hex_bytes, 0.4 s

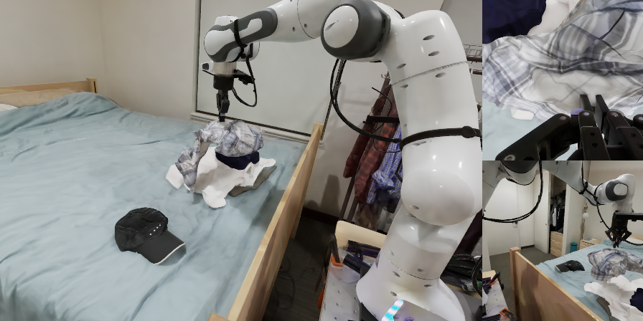R -51 259 953, 1 100 5, 27 5 -96, 10. Camera 592, 4 41 91, 100 -10 0

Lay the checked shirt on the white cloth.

8DE6519B08267D769EFFE
